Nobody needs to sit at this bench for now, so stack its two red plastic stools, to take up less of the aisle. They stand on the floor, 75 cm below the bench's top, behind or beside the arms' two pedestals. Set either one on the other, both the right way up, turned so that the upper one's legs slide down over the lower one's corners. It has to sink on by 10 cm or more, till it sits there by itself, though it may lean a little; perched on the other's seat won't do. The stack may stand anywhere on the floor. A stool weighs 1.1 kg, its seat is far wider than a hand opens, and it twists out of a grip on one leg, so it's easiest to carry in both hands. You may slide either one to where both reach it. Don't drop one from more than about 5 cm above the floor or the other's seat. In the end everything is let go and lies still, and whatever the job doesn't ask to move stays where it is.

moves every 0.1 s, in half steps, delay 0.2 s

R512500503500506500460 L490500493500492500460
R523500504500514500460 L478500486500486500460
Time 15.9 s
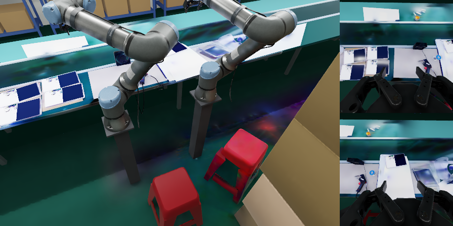C546 R535618598482588544591498541088 L370620522483589542591498541088

R551502508500530500460 L453502468502468501460
R570504510500542500464 L437506454502456501462
R602508512500560500479 L416510429501436503477
R619512508500572500490 L404514412501426503489
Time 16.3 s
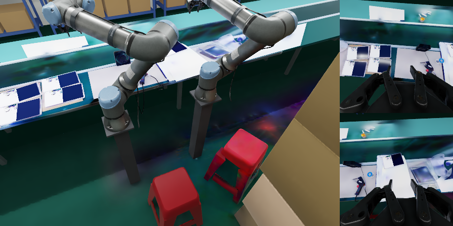C546 R541618599487588546595498530051 L365620519478589540586498552053

R636516500500580500500 L399518394501416503500
R638518492500582500500 L403520385503414503500
R638522482500584500500 L411524376501412503500
R637524474499584502500 L418526370501412503500
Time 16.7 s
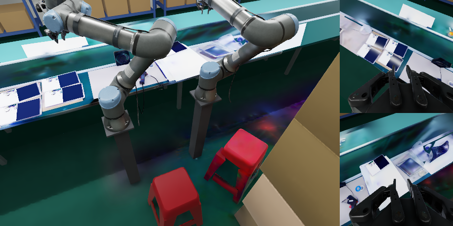C546 R562621600508588547599498486035 L348622503460588526553499585035

R633528464499584502500 L430530365501412503500
R632530457500582500500 L439532360500412504500
R627530448500584500500 L452536355498412504500
R625534443500582500500 L459538354498414504500
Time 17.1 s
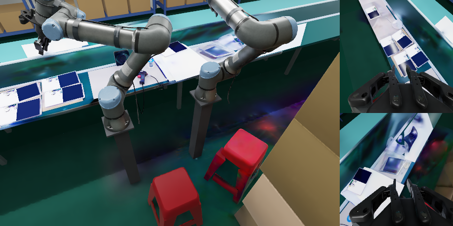C546 R587625595530588536579498438035 L334627479450587501500499600035

R618536433500584500500 L473540352498414504500
R614534429500582500500 L481540349498412504500
R607538419500584500500 L496542349497412501500
R603540413500584500500 L503546348497412501500
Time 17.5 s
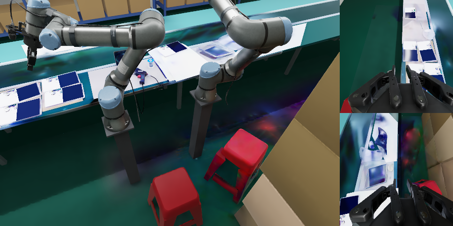C546 R609631584544588516537499407035 L327634453455585474448499586035

R594542404500584500500 L518548350497414501500
R589544400500582500500 L526550351497412501500
R581546394500582500500 L540550355497412501500
R576546392500582500500 L547552359496412500500
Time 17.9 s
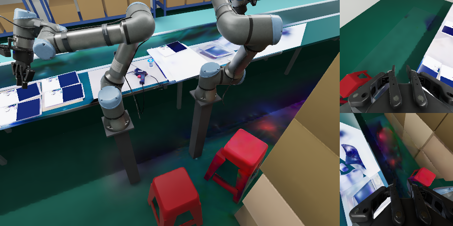C546 R627638568547588492485499401035 L328642425475584453411499546035

R566550385500584500500 L560554363496414500500
R560550382502584501500 L568556366496412498500
R548552379500584500500 L581558374496412498500
R545552378500584500500 L586558379497412497500
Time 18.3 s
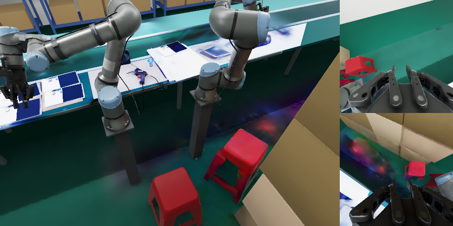C546 R640646548536588470438499422035 L337651400504583445400499492035

R533556374500582500500 L596558386496414498500
R529556373500582500500 L603560391499412497500
R517556376500580500500 L610560403497414497500
R511556380500580500500 L610560412499416497500
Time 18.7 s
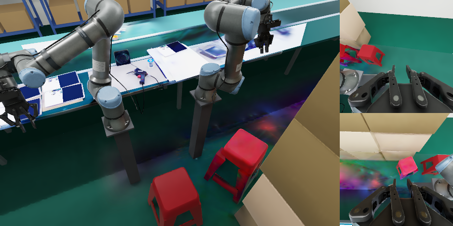C546 R647656526517588456407499464035 L353662378534582454419500441035

R503550396501570498500 L600552431497430497500
R500542412500558500500 L587546445498440499500
R498528442500538500500 L559532467499460497500
R498520457500528500500 L542522475500470500500
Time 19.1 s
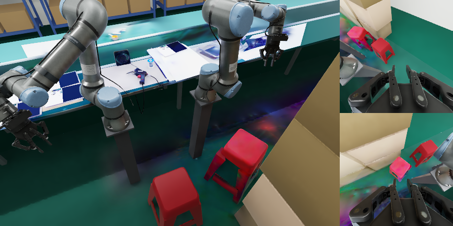C546 R649665507497588453400500506035 L370671364552581473454500411035

R498510481500514500500 L518508490500486500500
R500506491 L509504495500494500500
hold
hold
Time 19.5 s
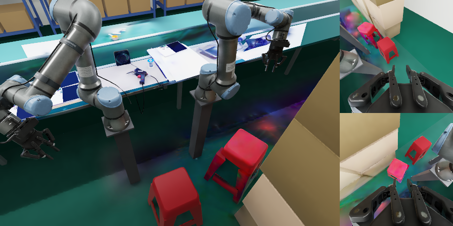C546 R649669499488588455403500526035 L379676359557580484473500404035

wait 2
R501500487 L506502496500498500500
R503502475500504500500 L512502492
R502508442498510499500 L530508483500492500500
R502516419496516500500 L543514478501490498500
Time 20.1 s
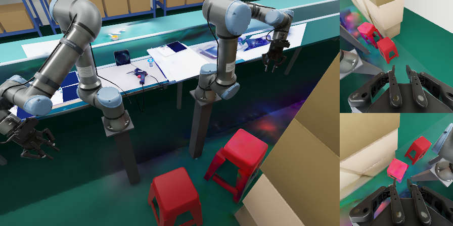C546 R649669498487588455404499526035 L379676359558580484474500404035

R494528383495520502500 L562526471499484497500
R489538365494522504500 L571534469499482497500
R475548348494526504500 L582546469499480497500
R467554351492526503500 L583552472501480498500
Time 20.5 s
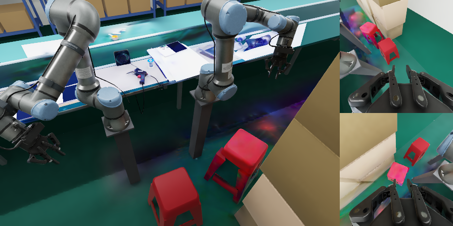C546 R650671485483587454406500534035 L385678356559580487479500402035

R453562353494526504500 L583560476502482496500
R446566359494524504500 L582560478500482496500
R434570365494526504500 L583566483500482496500
R428574368494524504500 L581568486499482497500
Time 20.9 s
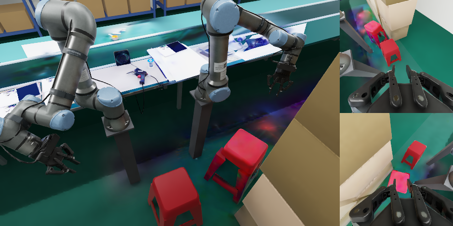C546 R643682455473585455414500550035 L402688350562579496492500400035

R418578377496524505500 L579574490501482498500
R413582383496522505500 L578576492501482498500
R405586395496524505500 L579582496501482498500
R401590400496522505500 L577584500501484498500
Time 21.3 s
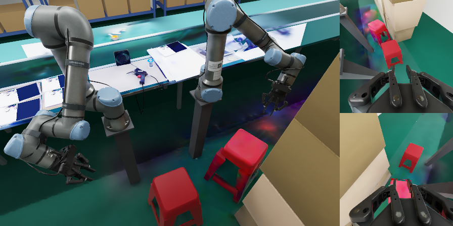C546 R630695432464583457422500563035 L416701347563578502504500400035

R396592409496522505500 L573588503501486498500
R394596414496520505500 L571590504502486496500
R391600426496520505500 L569596507502484496500
R388604432498520505500 L568598509501484498500
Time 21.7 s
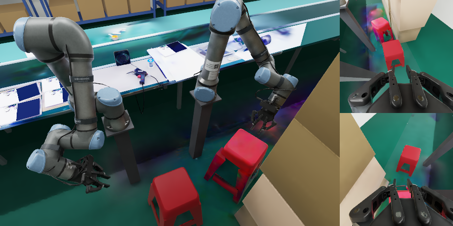C546 R615709416458581460431500572035 L428714347563577508512500401035

R387608440498520505500 L566602510501486498500
R386612446498518505500 L563604511501486498500
R388616456498518505500 L560610514501486498500
R392620462498516505500 L559614516501486498500
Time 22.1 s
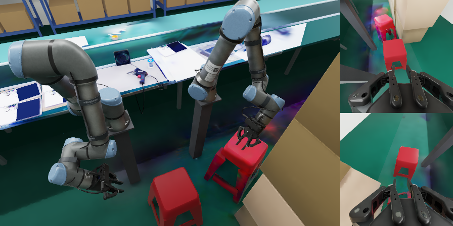C546 R592731402450579464442500581035 L442734348564576515523500403035

R395626470498516505500 L555618514501488498500
R398628473498514504500 L552622515501490498500
R404634480498514504500 L546626514501490498500
R409638483498514504500 L544630515501490498500
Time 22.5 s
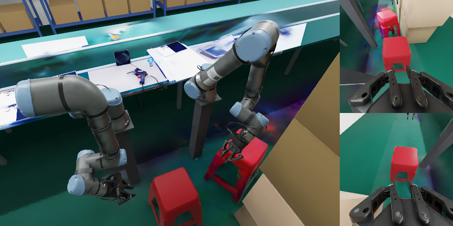C546 R573752395444576468450499587035 L452755351563575521531501405035

R422642489498512504500 L538632513501492498500
R429640492498510504500 L535632514500492500500
R447622496499508502500 L525618512
R459606499499506502500 L518602508500494500500
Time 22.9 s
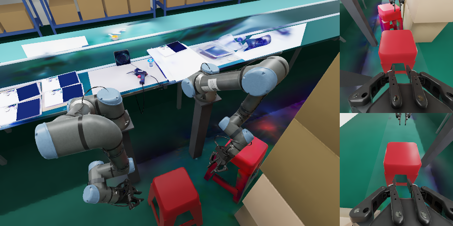C546 R559774392440575472457500590035 L459775353563574524535500406035

R478572499 L509570504
R487552500 L507548503
R494522499 L504522502
R496510500 L502510501
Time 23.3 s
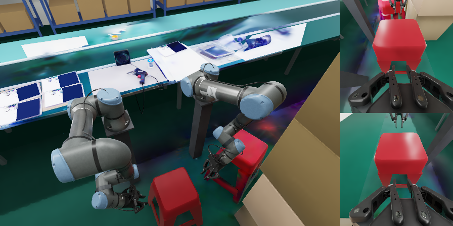C546 R551794391438574474461500592035 L463794354562574526538501408035

hold
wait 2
R496512498 L505510502
R493522497 L509522504
R483548494 L518548508
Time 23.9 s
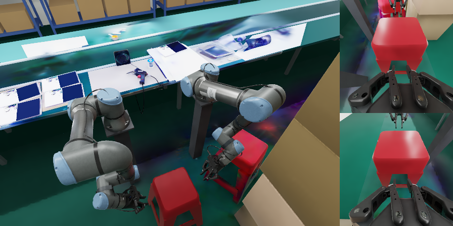C546 R550797391438574474461500592035 L463797355562574526538501408035

R476564491 L524564511
R469582490 L531582514
R468586488 L533586515
R462586487 L538586517
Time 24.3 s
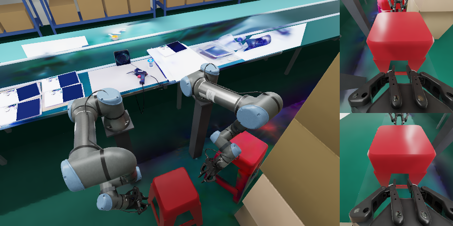C546 R547806390438574474461500592035 L466805356562574526538500408035

R459582484 L542582519
R461562484 L540562518
R463546485 L536548517
R466530487 L533532515
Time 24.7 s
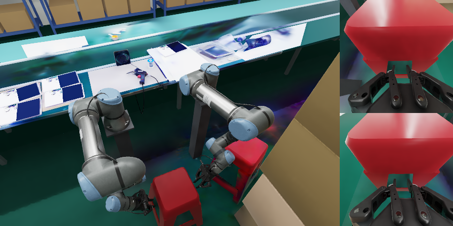C546 R541821387438574474461500592035 L473820359562574526538500408035

R466528487 L534530513
R472524489 L527524512
R474520490 L524522511
R487512494 L513514506
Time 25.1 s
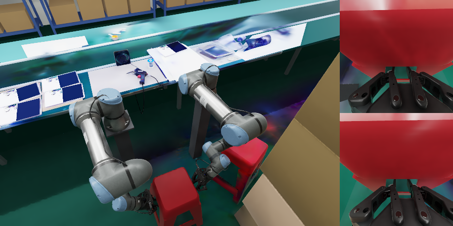C546 R534827385438574474461500592035 L479827362562574526538501408035

R495504498 L507506503
hold
hold
hold
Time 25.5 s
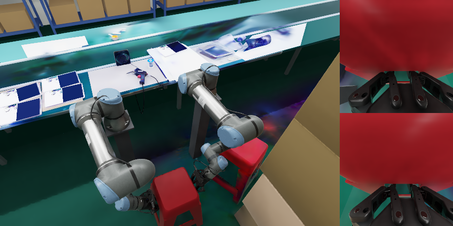C546 R532829384438574474461500592035 L482829363562574526539501408035

hold
R500490500 L500492500
R500480500 L500482500
R501468498 L501468498
R502462496 L502460496
R502444496 L502442496
R502430496 L502430496
R503404497 L503402497
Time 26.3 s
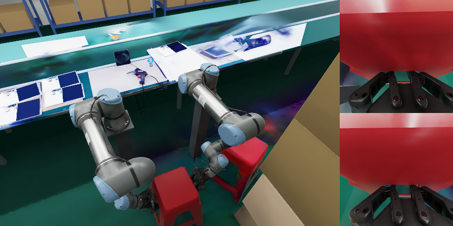C546 R532824385438574474461499592035 L481823363561574526538501408035

R505386498 L508386497
R513360501 L513358501
R516348503 L520346505
R523338506 L524336509
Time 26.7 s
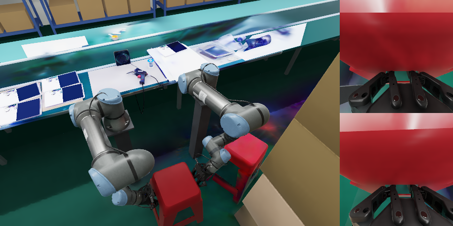C546 R532810385438574474461499592035 L481809363561574526538501408035

R525338507 L527338508
R527336508 L529338509
R527338508 L529338509
R531338510 L533338510
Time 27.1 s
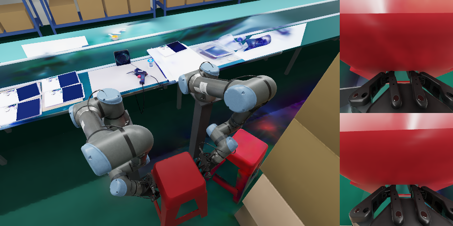C546 R536778386438574474461499592035 L486778365561574526538501408035

R534340513 L534338513
R541342516 L544340515
R546344519 L546342519
R558348522 L560346523
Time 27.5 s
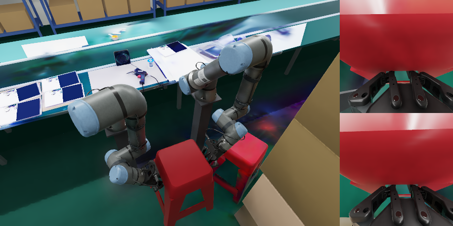C546 R541753388438574474461499592035 L490753367561574526538501408035

R565350525 L566350528
R582362533 L584360534
R591368537 L593366538
R606386546 L609384545
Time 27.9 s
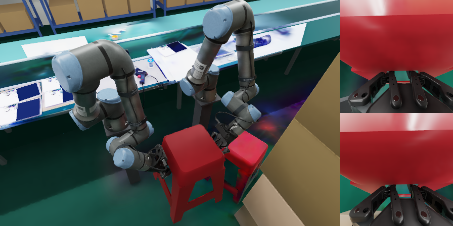C546 R552722393438574474461499592035 L502722372561574526538501408035

R615398550498498499500 L618396549499498497500
R629422559500496500500 L633422556499496497500
R636440564 L639436557499494497500
R641466571500494500500 L645464562500492500500
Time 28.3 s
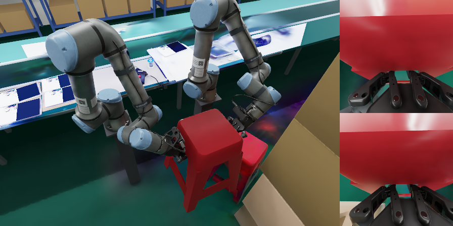C546 R568704401438574474461499592035 L518704379561574526539501408035

R641480575498492499500 L649478564500492500500
R641494582498490499500 L650494566500490500500
R640496584500490500500 L650494566500490500500
R635498590500486500500 L649496568500486500500
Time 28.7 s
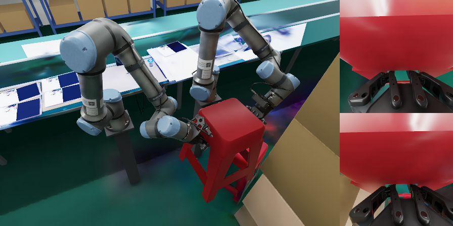C546 R596696415439574471456500590035 L547696391560574529543501410035

R633498594500484500500 L648498570500484500500
R625500601500482500500 L648498572501482498500
R624500605500480500500 L647498573501480498500
R613502613500476500500 L642500578501476498500
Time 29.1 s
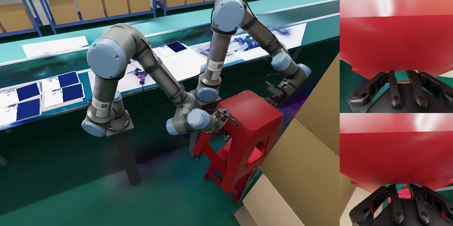C546 R621696431442574466449500586035 L573696403557575534551501414035

R609504618500474500500 L639502581500474500500
R594512613500476500500 L625510579500474500500
R580518605500476500500 L612514573500476500500
R557528583500480500500 L584526558501480498500
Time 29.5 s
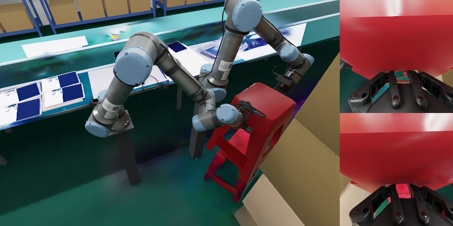C546 R639696449447574459438500579035 L596696415553574541561501421035

R544534568500484500500 L568530549501482498500
R523534537500492500500 L538532528501490498500
R512530521 L523528517500494500500
R503516503 L506514505
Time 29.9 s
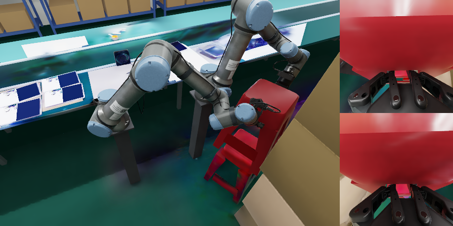C546 R651701465453574452428500570035 L612701426547574548571501429035

R499508502 L503504503
L501496503
L501496503
L504494502
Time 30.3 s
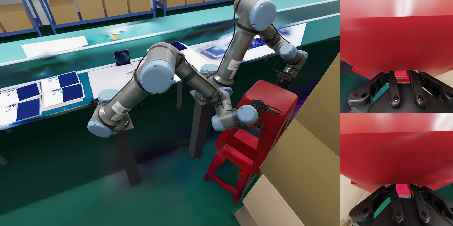C546 R653704468454574451427500569035 L615705427545575549572501431035

L504494502
L504496502
L502496501
R497510501 L503506503
R499520502 L502516505
R498544504 L501540507
R499558502 L499556508
R497572501 L499572506
R498576499 L500574504
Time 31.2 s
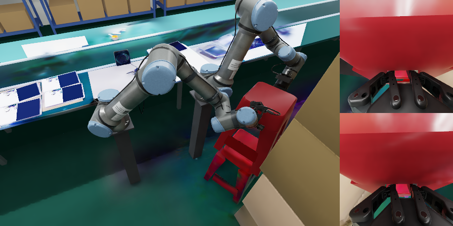C546 R653709468454575451427500569035 L615709428546574549572501431035

R498578499 L501576503
R498578499 L501576503
R498568499 L501566503
R498558499 L503556503
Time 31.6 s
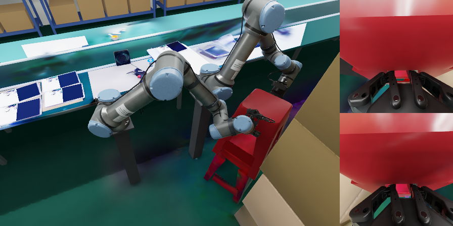C546 R653723469454575451427500569035 L615723428546574549572501431035

R498542499 L504538502
R498534499 L504532502
R496530498 L504524502
R496530498 L502524501
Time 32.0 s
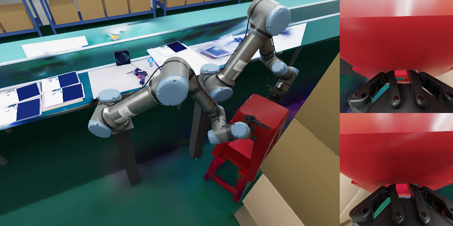C546 R653733469454575451427500569035 L615733428545575549572501431035

R496528498 L502524501
R496528498 L502524501
R496528498 L504524502
R497528497 L502524501
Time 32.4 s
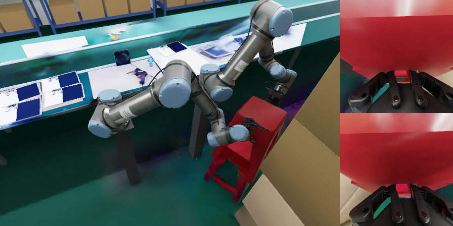C546 R653737469454575451427500569035 L614738428545575549572501431035

R500526500 L501524498
R502526501 L497524497
R507524508 L493520490
R514522513 L489520486
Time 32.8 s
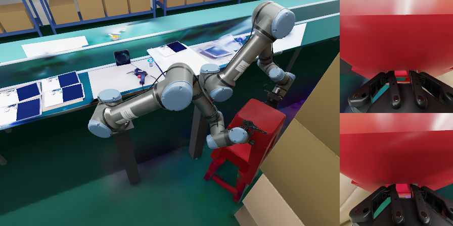C546 R653743468454574451427500569035 L614743428546574549572501431035

R522516523 L479516477
R527512528 L473514472
R527504528 L471506472
R522498523 L478496477
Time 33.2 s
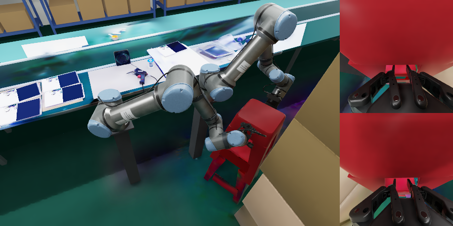C546 R655746470454574451427500569035 L613746426546574549572501431035

R511496514 L491492487
R506498507 L496494494
L503496499
L502496501
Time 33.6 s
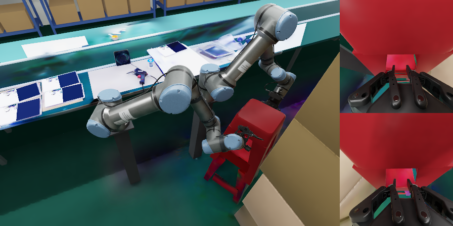C546 R659746474454574451427500569035 L608747422545574549572501431035

L502496501
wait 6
R507496508500502500540 L493496492500502500540
R513492515500502500540 L485492484500502500540
R532480532503500499540 L469480466497502501540
R541472545506498496539 L457470454494500504540
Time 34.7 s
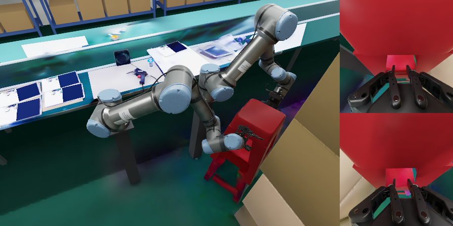C546 R660746475454574452428500569043 L608746421546574549572501431042

R557450559508500493527 L445450442492500507529
R558434561509500491515 L440436438491500509517
R559416560506500492500 L442422439493500506505
R554412555504500495500 L447416443
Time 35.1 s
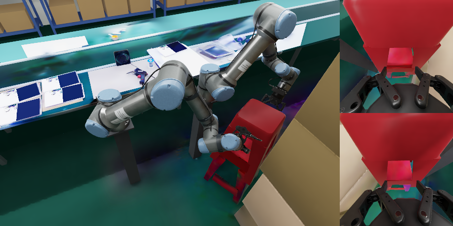C546 R667740483455577454428499569086 L600739413544577546572501431086

R546416548 L456422451
R541426541 L462428458
R527448528 L471452472
R520464520 L479466479
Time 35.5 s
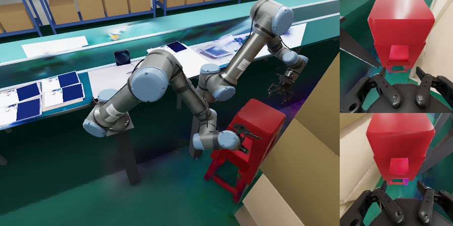C546 R675727492457579456428499569087 L592726405543579544572500431088

R508482510 L489488491
R506490507 L495496496
R501496503
hold
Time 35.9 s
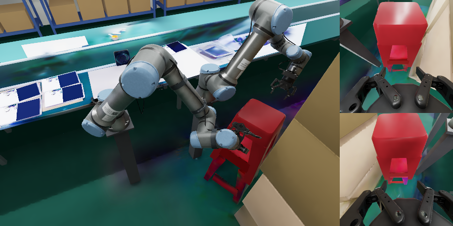C546 R679720496457579456428499569087 L588719401543579544572500431088

hold
hold
hold
hold
hold
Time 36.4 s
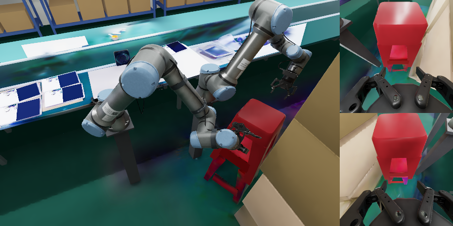C546 R679719496458579456428500569087 L588719401543579544572500431088

hold
hold
hold
hold
